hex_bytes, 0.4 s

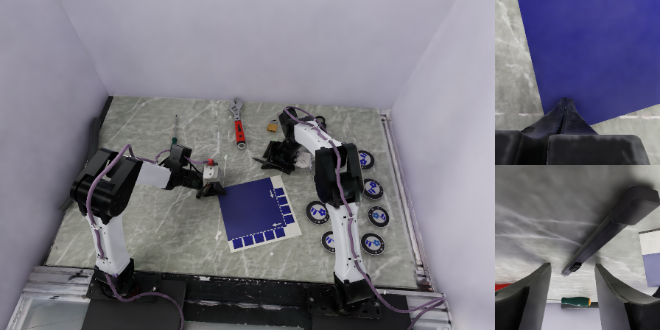R 76 909 585, -29 96 4, -17 0 -99, 45. L -75 900 458, 92 40 -3, -4 1 -100, 0. Camera 920, 1 85 53, 100 -1 0

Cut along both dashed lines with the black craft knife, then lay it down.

7FC8078027F980280689F8058017FD80780180EFFF
